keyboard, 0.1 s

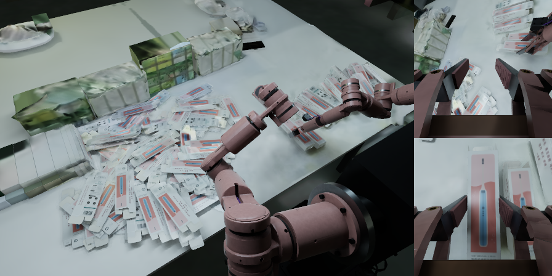R 403 909 790, -27 88 40, 87 5 49, 48. L 227 706 766, 19 73 65, 69 37 -62, 49. Camera 962, 0 77 64, 100 0 0

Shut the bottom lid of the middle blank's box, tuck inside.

R> d1 f1 s1 x11
